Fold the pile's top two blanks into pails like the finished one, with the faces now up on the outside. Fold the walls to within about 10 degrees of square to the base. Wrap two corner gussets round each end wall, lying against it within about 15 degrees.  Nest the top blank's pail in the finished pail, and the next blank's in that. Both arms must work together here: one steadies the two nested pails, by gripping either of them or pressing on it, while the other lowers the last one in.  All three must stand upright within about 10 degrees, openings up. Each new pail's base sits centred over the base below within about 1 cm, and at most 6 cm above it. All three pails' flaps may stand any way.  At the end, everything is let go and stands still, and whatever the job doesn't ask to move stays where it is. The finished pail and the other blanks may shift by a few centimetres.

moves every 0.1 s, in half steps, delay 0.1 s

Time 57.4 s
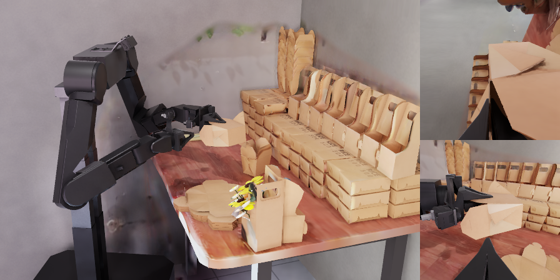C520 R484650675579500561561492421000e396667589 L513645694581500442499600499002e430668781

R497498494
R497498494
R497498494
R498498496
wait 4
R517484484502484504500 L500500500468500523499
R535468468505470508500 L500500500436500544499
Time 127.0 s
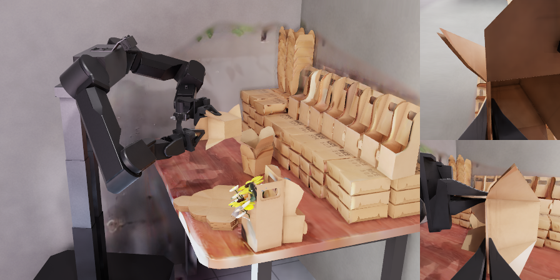C520 R494647674576487564563493423002e443635572 L509635683581500441499600499003e482612786

R506502497 L498504502
R506502497 L498504502
R506500497 L498504502
R504500498 L498504502
R504500498
hold
L498502502
L496502502
L496502502
L496502500
R500498500500500500514 L496502502
R500500500500500500512 L496502500
R496498502500498500510
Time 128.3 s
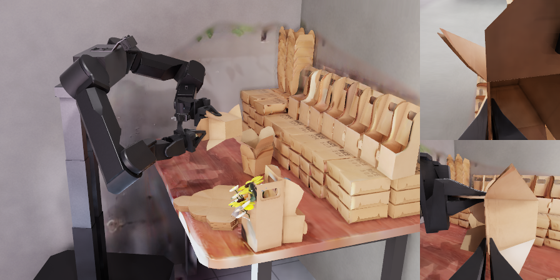C520 R495647674577487562562493422008e443635573 L509636684581501442499600500002e482612786

R489502509 L498492498
R489500507 L500492498
R491502507 L502490498
R475524492493494509500 L502492500
R460546478483492516500 L502492500
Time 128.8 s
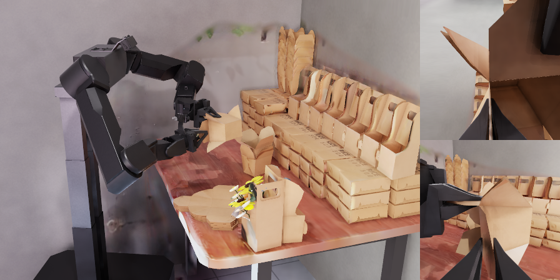C520 R495647674577487563562493422013e442635572 L509637684581502442499600501002e482613786

R450562461478492520500 L502492500
R474568464487494511500 L502492500
R500568476496496504500 L502494500
R520590476494502505500 L502494500
R514572481494504505500 L502494500
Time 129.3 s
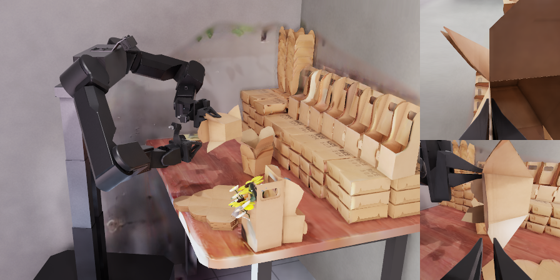C520 R491658667574497567567491426013e439631567 L509637684581502442499600501002e482613786

R529550505497502506500 L502494500
R547534528 L500496500
R566530536
R546478520498500498486
R515430507498502496486
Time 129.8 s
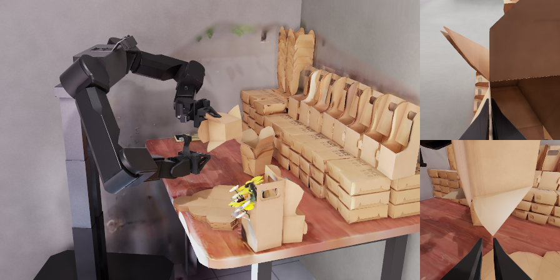C520 R499669670574502567567492426008e442634571 L509637684581502442499600501002e482613786

R488406505
R480400504506496495500 L496504496
R488412503504498496500 L495504494
R490428499 L498504496
R499446508 L498504496
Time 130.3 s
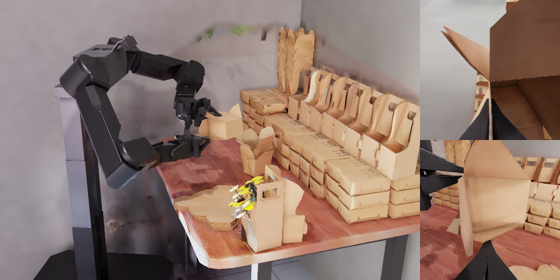C520 R499652670575502566566492426000e444629569 L509636684582501442499600500002e482612786

R507458513 L498504498
R516474519 L498502498
R516482525
R515486531
R517490526
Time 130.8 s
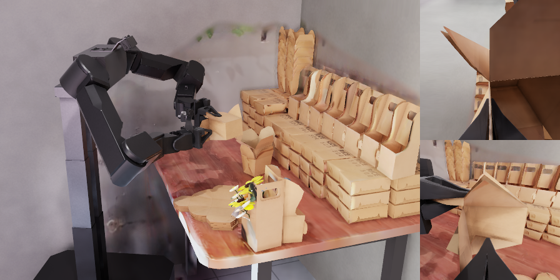C520 R501646673575501567566491426000e445626569 L509636684581501442499600500002e482612786

R497486490
R474476462
R458468444
R457440452
R461410474
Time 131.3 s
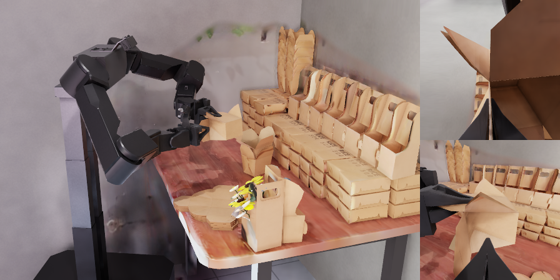C520 R498642668575502566566491425000e443623566 L509636685582501442499600500002e482612786

R474390501504496498500
R489392509503496494500
R511432533
R528462556
R526482560
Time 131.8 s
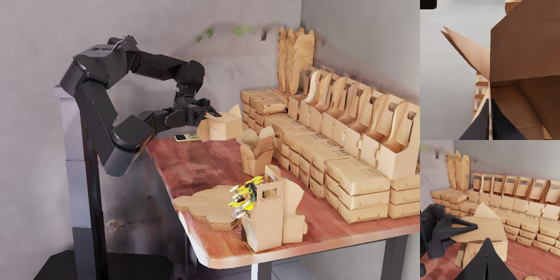C520 R496623668575502566566491425000e442615563 L509636684581501442499600500002e482612786

R515520527
R507558489
R506562481496504504500
R502578480493504509500
R502578482494504505500 L500494498
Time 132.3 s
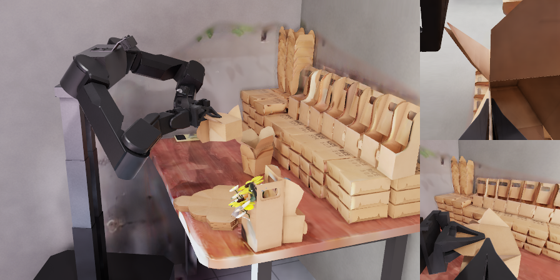C520 R498625674573496568568492427000e447620568 L509637684582502442498600502002e482612786

R504600480493504509500 L500494498
R506608483491504511500 L498494496
R513576493495504507500
R515550505 L504500504
R515534515 L506500503
